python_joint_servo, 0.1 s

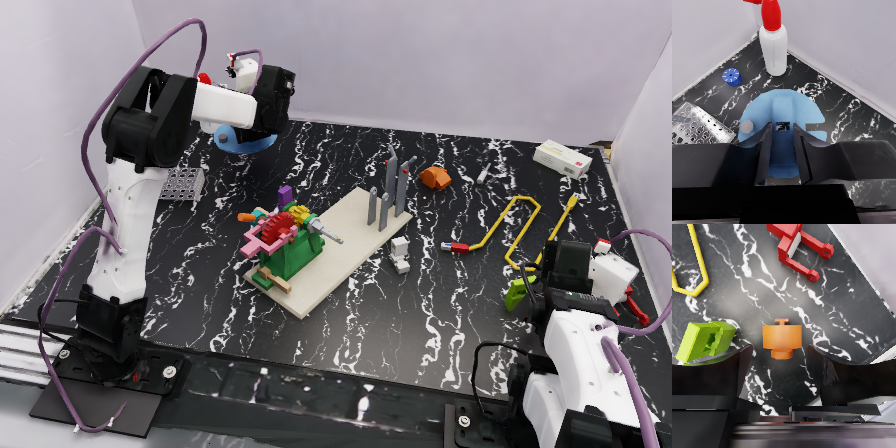R joints -5 33 10 -27 23 26, 171 -375 31, 56 -45 -69, -63 -78 0, 88. L joints -15 126 91 -4 -51 -31, 552 270 100, 68 62 -39, 67 -74 -1, 32. Camera -351 -97 716, 71 13 -69, 18 -98 0
right.servo_j([-0.087, 0.571, 0.173, -0.475, 0.406, 0.449])
right.gripper.move(0.088)
left.servo_j([-0.265, 2.203, 1.592, -0.078, -0.898, -0.544])
left.gripper.move(0.032)

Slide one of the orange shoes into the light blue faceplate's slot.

right.servo_j([-0.140, 0.601, 0.151, -0.388, 0.350, 0.389])
right.gripper.move(0.089)
left.gripper.move(0.000)
